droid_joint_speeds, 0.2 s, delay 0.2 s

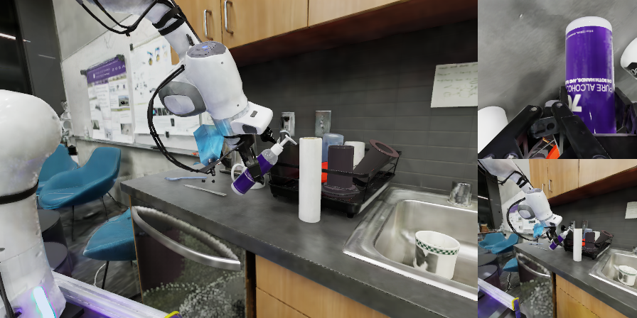R joints 10 -12 -45 -152 58 171 -34, 417 -302 234, 56 -7 -82, 71 54 44, 47. Camera -178 -491 394, 91 36 -19, 36 -93 -3

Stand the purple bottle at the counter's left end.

[-0.02, -0.01, 0.02, 0.00, -0.03, 0.00, 0.03, 0.92]
